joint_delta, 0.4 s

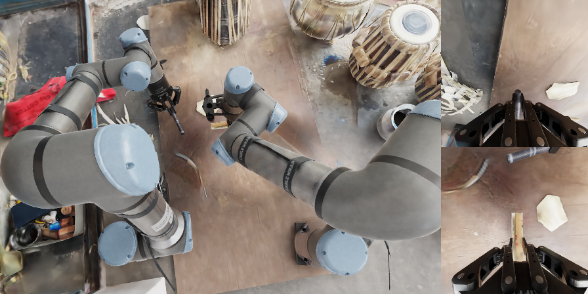R joints -42 -107 -118 -43 94 -51, 422 0 42, -3 7 -100, 99 16 -2, 26. L joints -79 -108 -108 -77 82 -15, 465 222 45, -35 -21 -91, 47 -88 2, 15. Camera 82 -3 968, 26 4 -97, 3 -100 -3

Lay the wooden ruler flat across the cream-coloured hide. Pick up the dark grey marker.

R494460562472503457474 L519508491502478457486
